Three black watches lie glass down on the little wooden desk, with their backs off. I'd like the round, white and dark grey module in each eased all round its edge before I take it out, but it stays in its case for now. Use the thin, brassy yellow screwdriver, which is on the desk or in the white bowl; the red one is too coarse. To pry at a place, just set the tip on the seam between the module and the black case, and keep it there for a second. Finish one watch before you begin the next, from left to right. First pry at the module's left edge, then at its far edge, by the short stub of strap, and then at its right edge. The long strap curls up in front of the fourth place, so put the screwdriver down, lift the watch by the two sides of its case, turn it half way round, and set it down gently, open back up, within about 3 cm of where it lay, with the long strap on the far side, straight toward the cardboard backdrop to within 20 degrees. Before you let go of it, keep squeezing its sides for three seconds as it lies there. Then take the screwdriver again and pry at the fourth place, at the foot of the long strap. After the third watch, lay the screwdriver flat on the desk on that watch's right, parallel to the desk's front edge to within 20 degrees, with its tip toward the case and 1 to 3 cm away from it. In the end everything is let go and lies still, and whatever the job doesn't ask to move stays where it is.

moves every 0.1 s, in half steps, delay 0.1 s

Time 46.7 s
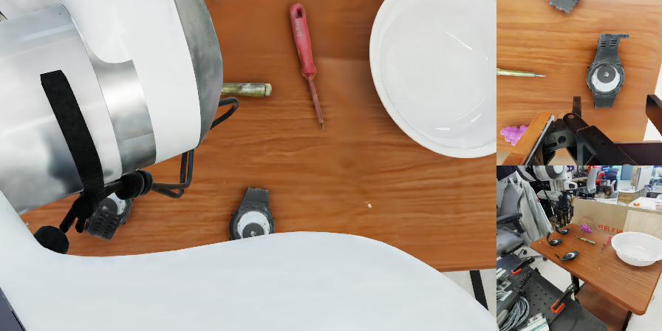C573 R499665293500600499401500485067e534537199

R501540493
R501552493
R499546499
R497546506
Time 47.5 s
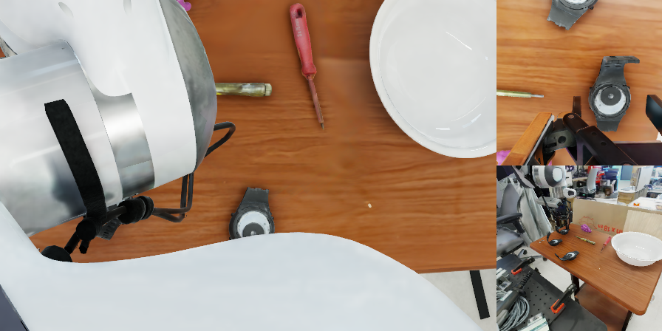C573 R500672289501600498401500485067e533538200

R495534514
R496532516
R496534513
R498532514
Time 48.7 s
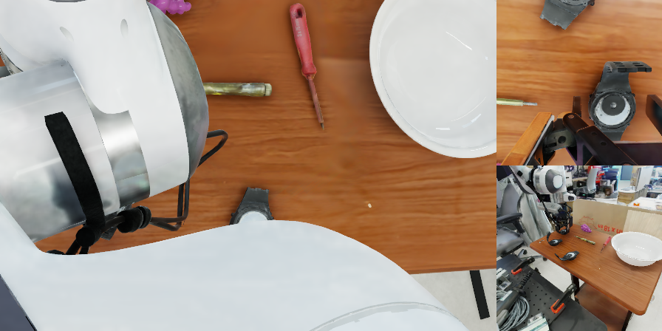C573 R499678289500600499401500484067e533541202

R499502510
R499498507
R499498504
hold
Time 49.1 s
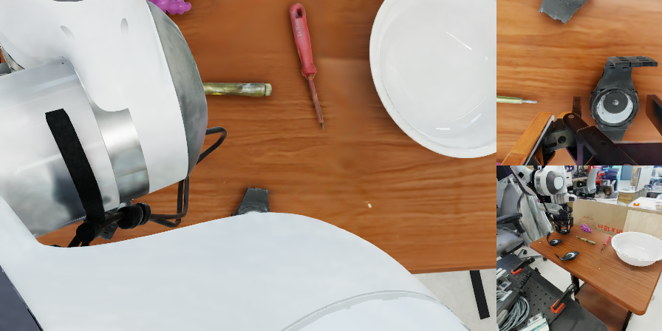C573 R499679290500600500401500485067e533542203

hold
hold
hold
hold
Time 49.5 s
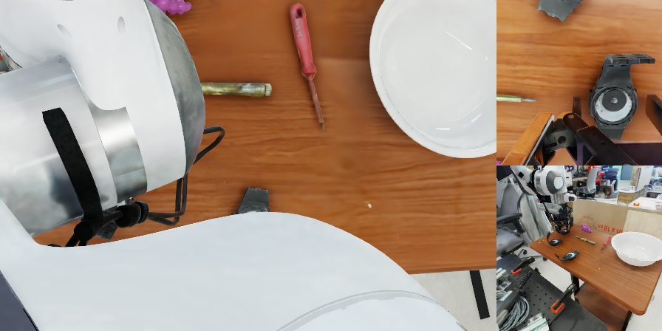C573 R499679290500600500401500485067e532542203

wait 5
R500500497499500501460
R500502497499500501460
R500502500499500501460
R500502500499500501460
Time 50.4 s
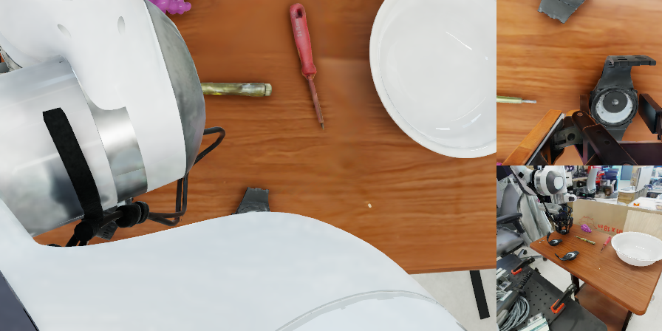C573 R499679290500600500401500485051e532542203

R500502500499500501460
R500502500499500501460
R500488500499500501460
R500476500
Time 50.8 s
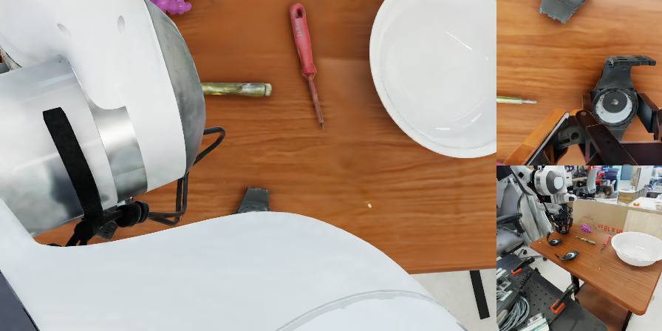C573 R499679290500600499401500485049e532542203

R500462500
R499452499
R500456497501546501490
R500464494501592501490
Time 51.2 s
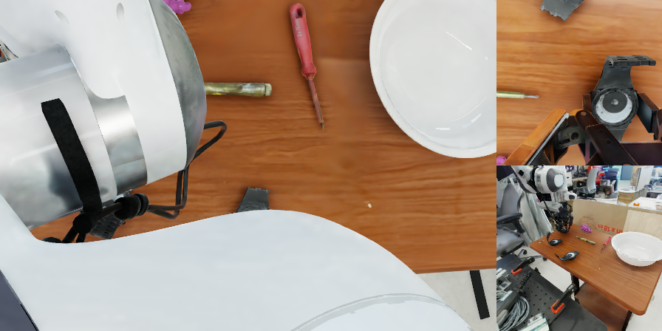C573 R499676291501600499401501487049e532541202

R500476492501628501490
R495484487500646503490
R494486486500652503490
R494486486500656503490
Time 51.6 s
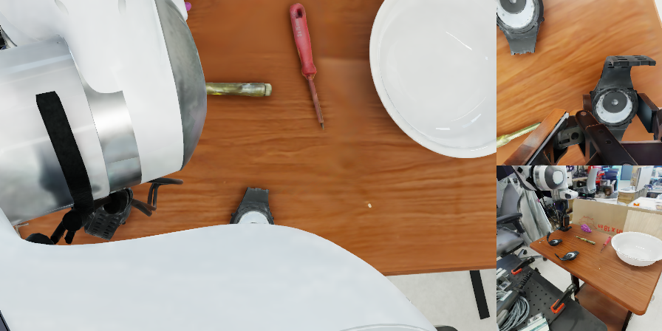C573 R500674292501600500411501546049e529540200

R497488486499656501490
R498490487499658501490
R500494489500658503490
R500496489500658503490
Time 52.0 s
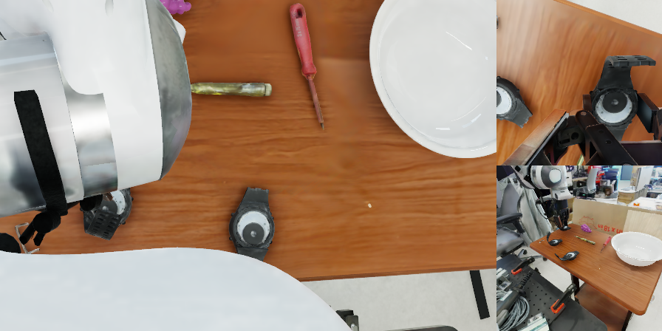C573 R499673291501600500471501596049e523540197

R500500489500658503490
R500502489500660503490
R501502490500660503490
R501502490499660501490
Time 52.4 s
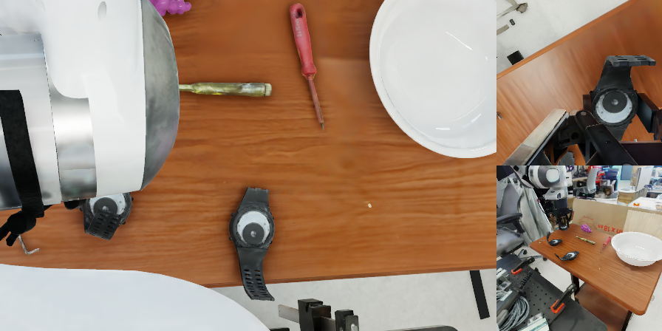C573 R499672291501600500549500587049e518541195

R501502493499658501490
R500500494501658501490
R499506501501612501490e333602426
R493510513506572500490e350606437
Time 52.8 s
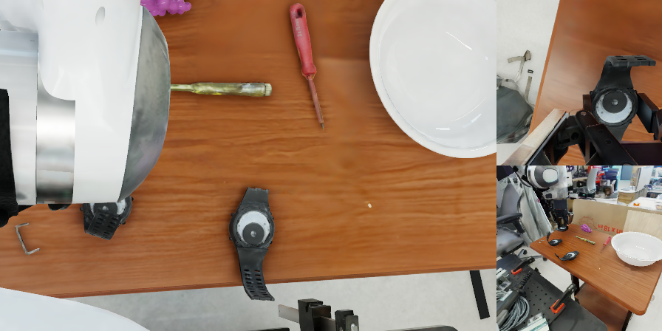C573 R500673288499600496596502529049e509544191

R485512530510540496490e381600453
R487518534511518494490
R501522528507508496490
R515524522504506498490
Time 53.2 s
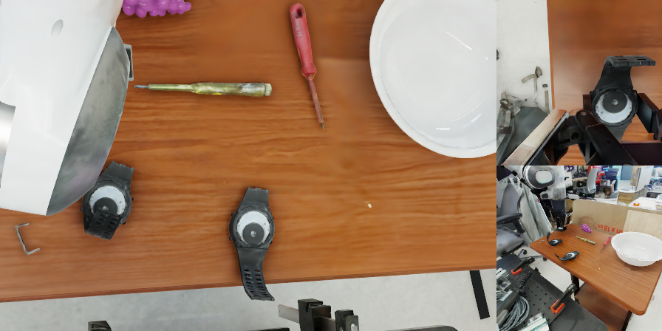C573 R497674289500600498600500509049e493554183

R519518518501506501490e477544503
R514512514502506504490e477542498
R510506512502504504490
R507506513
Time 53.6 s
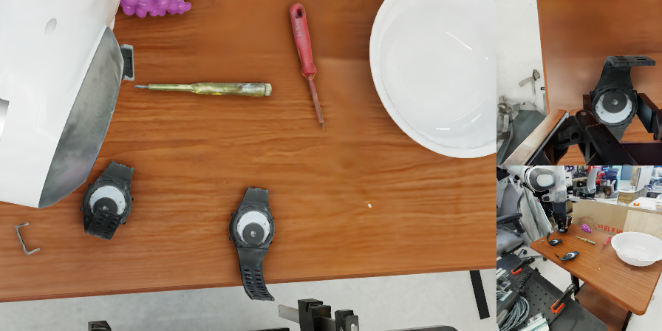C573 R498677290501600498600499506049e490559184

R504504510
R506502508
R509500508
R509498508
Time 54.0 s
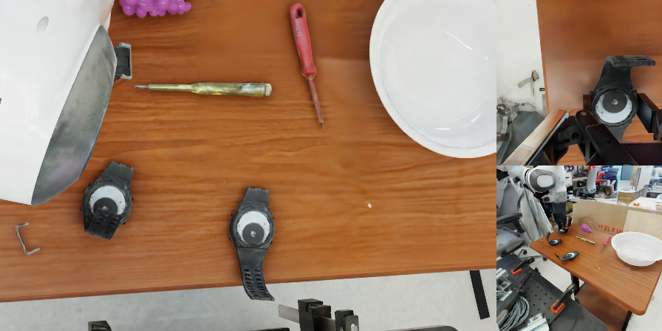C573 R498677291502600498600498506049e488562183

R509498505
R506500503
R504502498
R503502497
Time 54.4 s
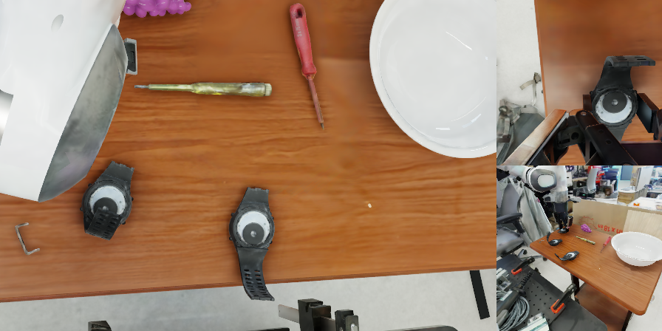C573 R498677292500600499600500506049e488562183

R503502497
R503500497
hold
R500504497
R500508497
R499510499
R499514499e484524493
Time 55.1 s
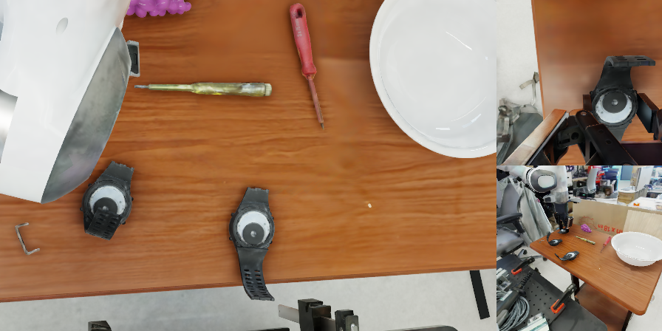C573 R499678291500600499600500506049e488563183

R497514500e483528492
R500512500
R500508503
R499508501
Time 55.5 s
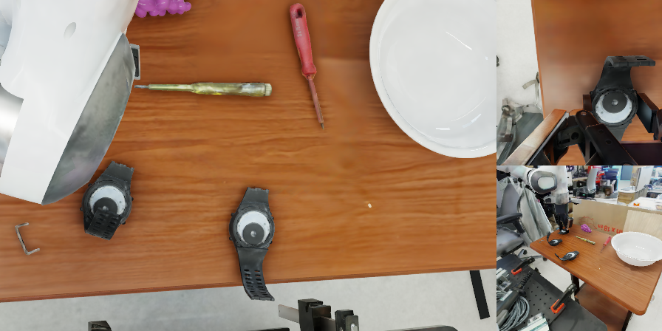C573 R499679291498600499600502505049e487564183

R499508501
R499508501
R499508501
R499506501
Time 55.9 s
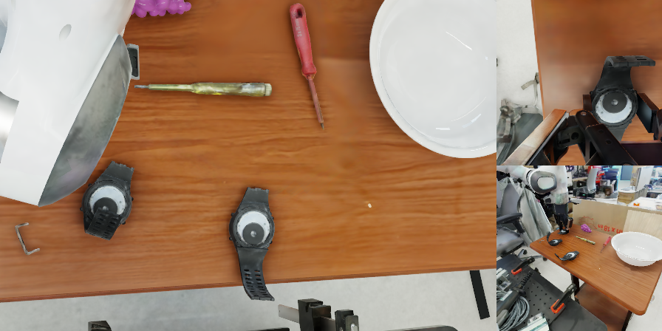C573 R499679291499600499600501506049e487565183

R499506501
R499506501
R500506500
R500506500
